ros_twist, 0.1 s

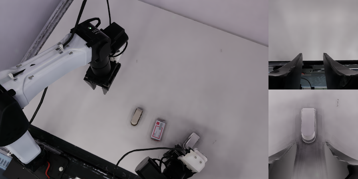R 225 -154 31, 86 -31 -40, -33 -94 2, 50. L 302 203 108, -2 0 -100, -1 -100 0, 34. Camera 143 11 759, 29 12 -95, 40 -92 1

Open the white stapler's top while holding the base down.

right_twist: {linear: {x: 0.029, y: -0.011, z: -0.008}, angular: {x: 0.00, y: 0.00, z: 0.00}}
right_gripper: {position: 0.050}
left_twist: {linear: {x: 0.000, y: 0.000, z: 0.000}, angular: {x: 0.00, y: 0.00, z: 0.00}}
left_gripper: {position: 0.033}
